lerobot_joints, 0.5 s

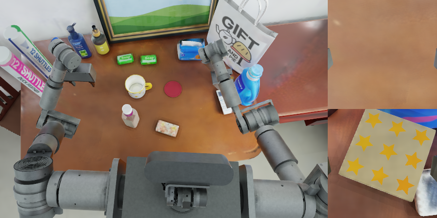R joints 152 -103 -110 -44 -19 112 97, 555 -238 52, 7 -49 -87, -99 -13 0, 80. L joints -122 -75 113 -113 -36 135 -40, 452 428 154, -1 0 -100, 0 -100 0, 80. Camera 4 39 1196, 32 2 -95, 5 -100 0
{"right_j1.pos": 151.9, "right_j2.pos": -103.5, "right_j3.pos": -110.3, "right_j4.pos": -44.0, "right_j5.pos": -18.7, "right_j6.pos": 111.9, "right_j7.pos": 96.7, "right_grip.pos": 99, "left_j1.pos": -122.3, "left_j2.pos": -74.9, "left_j3.pos": 113.3, "left_j4.pos": -113.4, "left_j5.pos": -35.9, "left_j6.pos": 134.8, "left_j7.pos": -39.7, "left_grip.pos": 100}

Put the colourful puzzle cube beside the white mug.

{"right_j1.pos": 151.7, "right_j2.pos": -103.4, "right_j3.pos": -110.7, "right_j4.pos": -43.9, "right_j5.pos": -18.7, "right_j6.pos": 111.7, "right_j7.pos": 96.8, "right_grip.pos": 24, "left_j1.pos": -122.6, "left_j2.pos": -75.1, "left_j3.pos": 113.5, "left_j4.pos": -113.1, "left_j5.pos": -35.8, "left_j6.pos": 134.7, "left_j7.pos": -39.7, "left_grip.pos": 100}
